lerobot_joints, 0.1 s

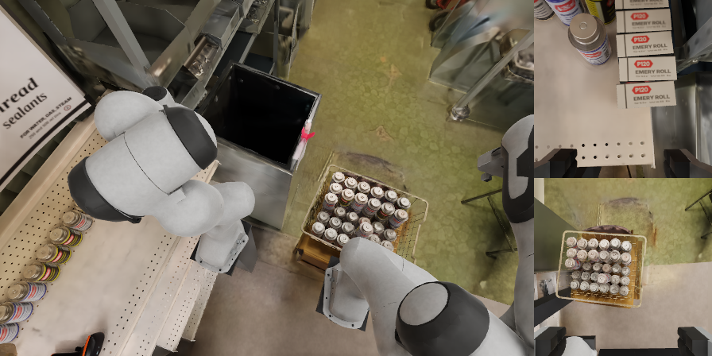R joints -11 -36 -18 -139 -11 104 23, 311 -454 429, 0 0 -100, -1 -100 0, 78. L joints 34 -18 20 -166 21 152 -7, 219 528 188, 0 10 -100, 100 -4 -1, 61. Camera -137 25 1029, 37 14 -92, 36 -93 0
{"right_j1.pos": -10.9, "right_j2.pos": -36.1, "right_j3.pos": -18.2, "right_j4.pos": -139.0, "right_j5.pos": -11.2, "right_j6.pos": 104.1, "right_j7.pos": 22.8, "right_grip.pos": 100, "left_j1.pos": 34.5, "left_j2.pos": -18.2, "left_j3.pos": 19.8, "left_j4.pos": -166.2, "left_j5.pos": 20.5, "left_j6.pos": 151.9, "left_j7.pos": -6.8, "left_grip.pos": 78}

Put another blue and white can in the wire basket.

{"right_j1.pos": -10.9, "right_j2.pos": -36.1, "right_j3.pos": -18.2, "right_j4.pos": -139.0, "right_j5.pos": -11.2, "right_j6.pos": 104.1, "right_j7.pos": 22.8, "right_grip.pos": 100, "left_j1.pos": 37.0, "left_j2.pos": -16.4, "left_j3.pos": 23.0, "left_j4.pos": -165.1, "left_j5.pos": 21.7, "left_j6.pos": 153.4, "left_j7.pos": -3.0, "left_grip.pos": 80}
